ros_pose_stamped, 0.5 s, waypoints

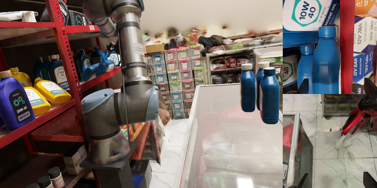R 376 -456 408, 46 -2 -89, -1 -100 2, 87. L 672 656 261, -4 63 -77, -1 -77 -63, 88. Camera -551 8 391, 89 36 -28, 32 -93 -16
right_pose: {position: {x: 0.3760, y: -0.4564, z: 0.4075}, orientation: {x: 0.971, y: -0.002, z: 0.238, w: 0.012}}
right_gripper: {position: 0.0874}
left_pose: {position: {x: 0.6724, y: 0.6563, z: 0.2613}, orientation: {x: -0.942, y: -0.005, z: 0.021, w: 0.336}}
left_gripper: {position: 0.0876}

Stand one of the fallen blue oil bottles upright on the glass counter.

left_pose: {position: {x: 0.6682, y: 0.6989, z: 0.2338}, orientation: {x: -0.941, y: -0.010, z: 0.022, w: 0.339}}
